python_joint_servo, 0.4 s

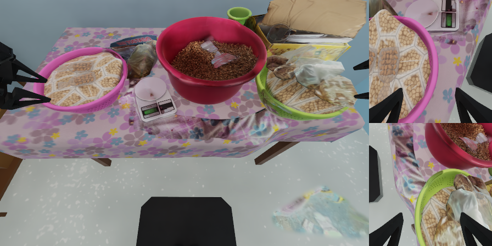R joints -22 74 7 -90 -49 77 30, 482 -392 282, 38 56 -74, 92 -16 35, 70. L joints 17 -66 -6 83 58 -69 -47, 505 412 218, 40 -51 -76, -89 -42 -19, 65. Torso joints 12. Base. Camera 219 24 529, 51 -1 -86, 0 -100 1
right.servo_j([-0.392, 1.288, 0.128, -1.575, -0.851, 1.349, 0.526])
right.gripper.move(0.070)
left.servo_j([0.305, -1.153, -0.109, 1.444, 1.019, -1.209, -0.827])
left.gripper.move(0.065)
torso.move(0.012)
base.move(0.000, 0.000, 0.000)

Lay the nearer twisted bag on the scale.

right.gripper.move(0.071)
left.gripper.move(0.066)
base.move(0.020, 0.005, 0.000)
